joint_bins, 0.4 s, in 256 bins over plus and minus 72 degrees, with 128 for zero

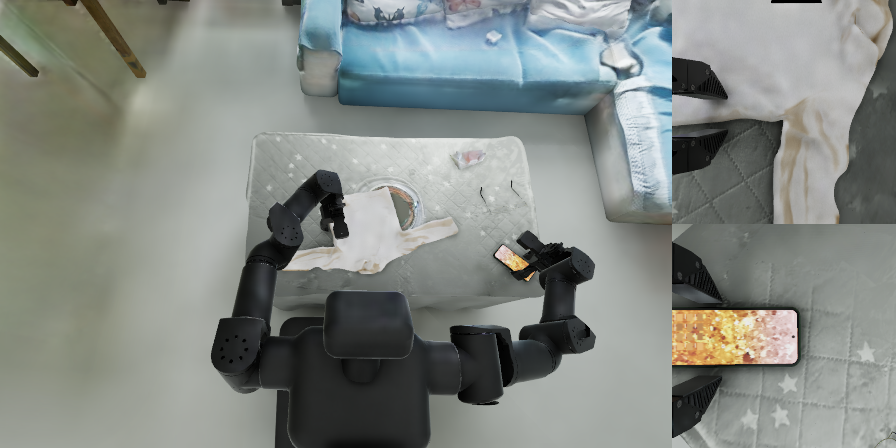R joints -5 -56 5 -51 15 8 68, 322 -655 7, 5 6 -100, 75 -66 0, 81. L joints -72 1 -115 -25 -16 -43 -52, 469 60 19, -3 0 -100, -21 98 0, 35. Camera 45 49 1335, 31 0 -95, 1 -100 1

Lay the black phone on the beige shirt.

127 128 128 129 128 127 128 61 129 128 132 130 125 126 128 0
